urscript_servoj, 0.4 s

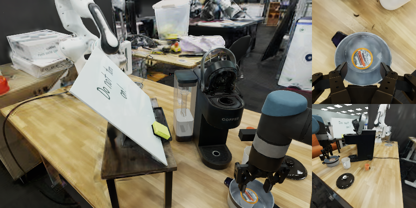R joints -171 -68 134 -156 -90 50, 391 196 93, 0 0 -100, -66 -75 0, 61. Camera 292 643 589, 67 -55 -49, -64 -76 -2
servoj([-2.9880, -1.1863, 2.3432, -2.7236, -1.5685, 0.8775])
rq_move(72)

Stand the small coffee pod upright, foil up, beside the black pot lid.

servoj([-2.9902, -1.1196, 2.3348, -2.7860, -1.5653, 0.8755])
